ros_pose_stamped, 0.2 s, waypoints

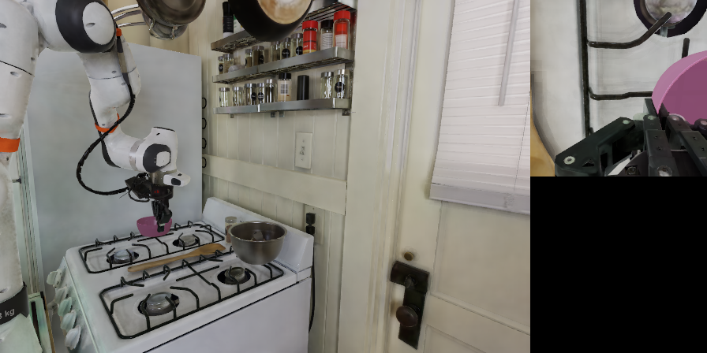R 427 318 97, -1 14 -99, 1 99 14, 4. Camera 68 -656 451, 64 75 -17, 76 -64 2
pose: {position: {x: 0.4271, y: 0.3177, z: 0.0972}, orientation: {x: -0.007, y: -0.997, z: -0.071, w: 0.007}}
gripper: {position: 0.0036}

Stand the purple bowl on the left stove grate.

pose: {position: {x: 0.4298, y: 0.3209, z: 0.0893}, orientation: {x: -0.008, y: -0.997, z: -0.072, w: -0.001}}
gripper: {position: 0.0000}
